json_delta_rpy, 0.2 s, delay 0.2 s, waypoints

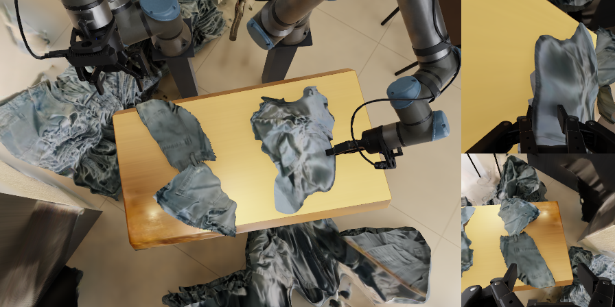R 371 -298 979, 48 -2 -88, -1 -100 2, 88. L 523 282 665, 6 -70 -71, 5 -71 71, 40. Camera 666 -75 1666, -17 2 -98, 11 99 0

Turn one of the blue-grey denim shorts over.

{"left": {"position": {"x": -0.9, "y": -3.4, "z": 4.7}, "rotation": {"roll": -0.1, "pitch": 0.4, "yaw": 0.0}, "grip": 0.00}}
